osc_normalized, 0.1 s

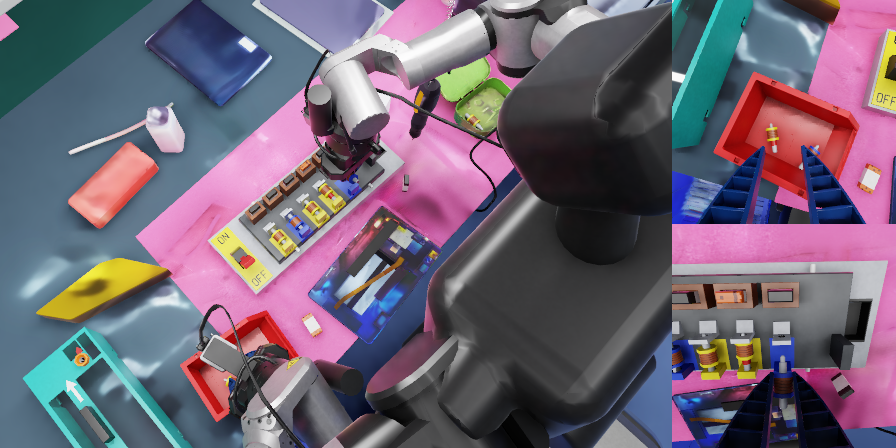R 364 -58 105, 2 0 -100, -6 -100 0, 18. L 242 340 128, 50 15 -85, 28 -96 0, 35. Camera 62 298 1150, 23 -24 -94, -73 -69 0

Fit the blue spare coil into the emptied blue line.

[0.000, 0.000, 0.000, 0.000, 0.000, 0.000, 1.00, 0.000, 0.000, 0.000, 0.000, 0.000, 0.000, 0.30]
